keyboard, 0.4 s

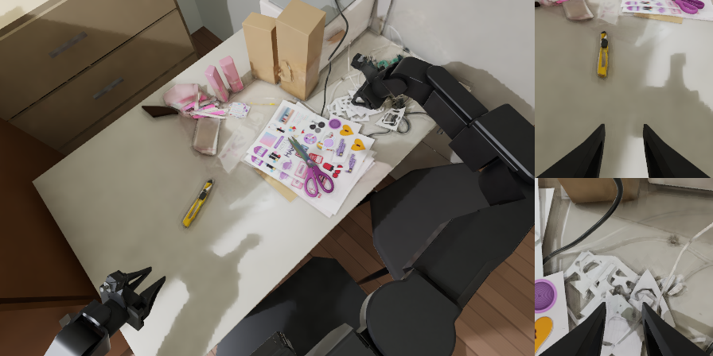R 206 682 518, -42 85 32, 61 0 80, 35. L -306 625 25, 39 61 69, 87 0 -50, 38. Base. Camera 722, -8 92 37, 100 9 0

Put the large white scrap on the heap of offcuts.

R> d2 f6 s1 l1 z3
